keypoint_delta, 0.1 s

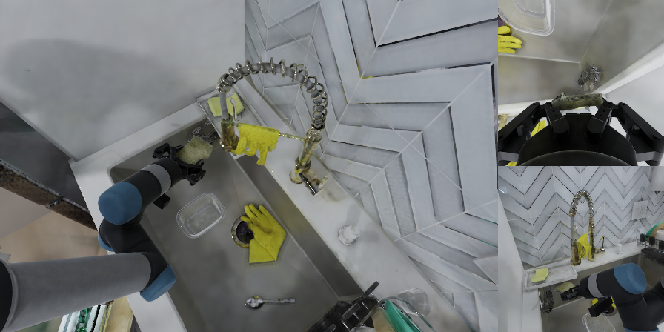R -167 691 377, 33 61 72, -81 -22 55, 60. Camera 727, 0 89 45, 100 0 0

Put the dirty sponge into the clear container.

R506522471452547447525572416
